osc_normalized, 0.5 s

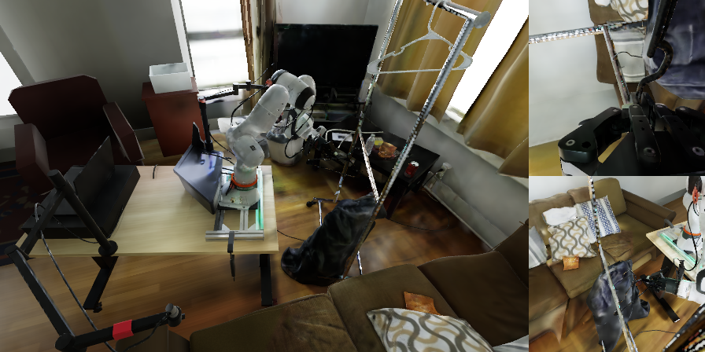R 513 196 448, 59 -79 -17, 0 21 -98, 6. Camera 67 -930 1342, 2 74 -67, 100 -3 0

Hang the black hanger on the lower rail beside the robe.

[0.100, 0.012, -0.274, -0.110, -0.287, 0.100, 1.00]
